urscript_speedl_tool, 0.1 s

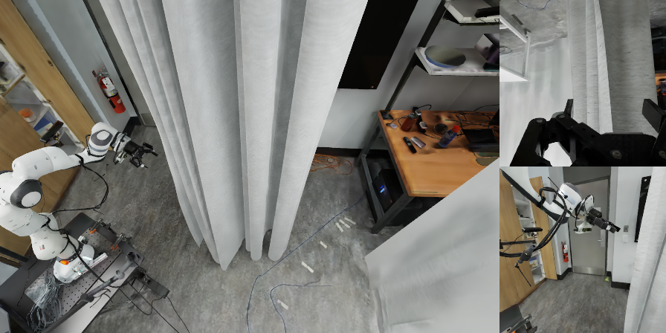R -557 1155 875, 80 51 -31, 36 1 93, 88. Camera 2391, 0 81 59, 100 0 0

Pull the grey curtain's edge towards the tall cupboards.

speedl(in_tool([-0.001, 0.001, 0.005, 0.03, -0.02, 0.01]), a=5)
rq_move(0)
